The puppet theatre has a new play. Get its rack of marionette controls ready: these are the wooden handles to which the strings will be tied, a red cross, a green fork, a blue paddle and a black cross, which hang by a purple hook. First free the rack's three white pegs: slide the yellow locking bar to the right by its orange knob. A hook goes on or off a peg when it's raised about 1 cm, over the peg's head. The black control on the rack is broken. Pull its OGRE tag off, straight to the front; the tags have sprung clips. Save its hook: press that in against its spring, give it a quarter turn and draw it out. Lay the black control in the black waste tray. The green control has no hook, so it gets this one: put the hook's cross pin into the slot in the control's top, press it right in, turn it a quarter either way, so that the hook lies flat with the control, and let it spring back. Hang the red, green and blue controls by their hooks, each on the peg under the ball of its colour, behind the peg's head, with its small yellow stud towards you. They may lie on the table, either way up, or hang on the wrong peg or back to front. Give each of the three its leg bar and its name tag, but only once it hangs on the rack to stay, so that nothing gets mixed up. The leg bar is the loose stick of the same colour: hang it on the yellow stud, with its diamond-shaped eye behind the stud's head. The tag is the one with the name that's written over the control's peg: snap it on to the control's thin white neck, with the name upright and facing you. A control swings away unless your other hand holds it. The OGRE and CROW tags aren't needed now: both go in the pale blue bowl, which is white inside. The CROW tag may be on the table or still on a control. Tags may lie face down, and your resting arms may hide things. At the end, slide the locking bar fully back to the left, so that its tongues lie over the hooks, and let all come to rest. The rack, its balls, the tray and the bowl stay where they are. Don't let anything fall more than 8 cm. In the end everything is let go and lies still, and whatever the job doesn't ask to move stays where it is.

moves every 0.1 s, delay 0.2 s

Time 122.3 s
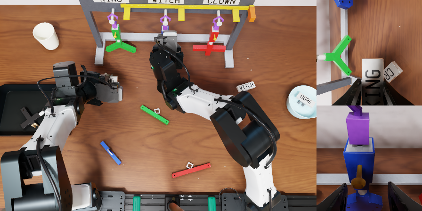C571 R510691368499529596600497502043 L465700342541561568498575434021

R471465477498494504500 L507500507512500497490
R467471484495493503500 L507504508512500497490
R458466489495491504500 L508507507511500498490
R449457500497489507500 L507508507510500498490
R448459507496488507500 L506508508510499498490
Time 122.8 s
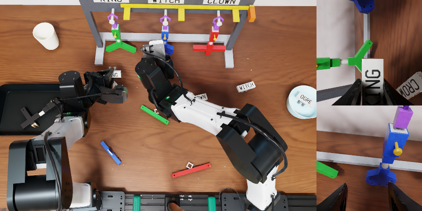C571 R499687359491540591599494512043 L468699346543541581499589455021

R451469510495488506500 L504509508509498498490
R462482506495491504500 L502508506505498499490
R468486507496492503500 L499506505503497499490
R471484508497493503500 L497501505503497500490
R473482509498494504500 L497501505502497500490
